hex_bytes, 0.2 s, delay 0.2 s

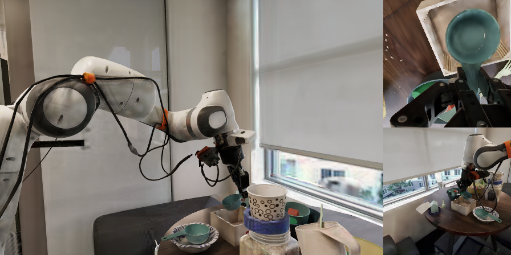R 163 275 841, 28 96 6, -18 -1 98, 22. Camera 412, 0 7 100, 100 2 0

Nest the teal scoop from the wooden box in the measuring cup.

8B27827E985C8359AFFFF
